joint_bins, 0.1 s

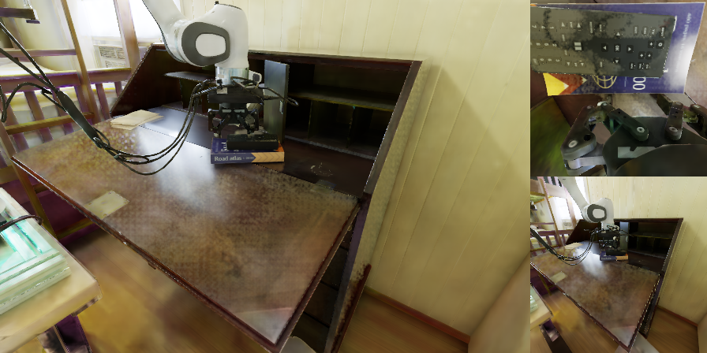R joints -21 29 0 -117 2 147 -63, 560 -209 -1, 2 2 -100, -65 76 0, 81. Camera 2 -688 289, 73 48 -48, 56 -83 2

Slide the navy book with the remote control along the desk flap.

124 125 129 122 128 131 115 229
